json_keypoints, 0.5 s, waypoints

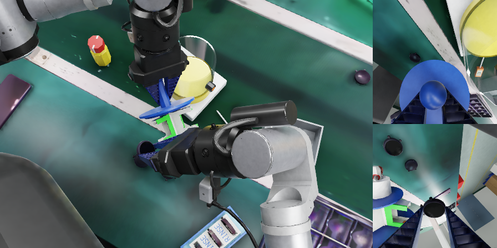R 244 108 182, -44 53 -72, -88 -9 47, 41. L 345 193 150, -25 -28 -93, 95 -24 -18, 22. Camera 188 -68 869, 21 24 -95, 75 -66 0
{"right": {"points": [296.3, 44.2, 268.8, 270.8, 110.8, 167.6, 217.0, 105.5, 196.1]}, "left": {"points": [374.6, 226.4, 261.2, 365.0, 187.7, 146.1, 325.0, 197.9, 153.6]}}

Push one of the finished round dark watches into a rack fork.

{"right": {"points": [323.2, 50.0, 265.9, 285.6, 122.8, 174.7, 244.8, 121.5, 204.4]}, "left": {"points": [374.5, 226.6, 261.2, 354.6, 190.6, 148.1, 335.5, 195.4, 151.6]}}
